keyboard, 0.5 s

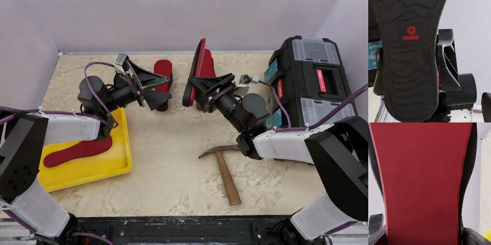R 30 481 394, -59 -6 81, 4 99 10, 56. L -53 472 380, 88 -8 48, -1 -99 -15, 89. Camera 694, 0 87 49, 100 0 0

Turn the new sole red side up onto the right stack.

R> d12 f9 w23 k4 q1 l18 x40 L> a51 f16 s16 i7 q8 j15
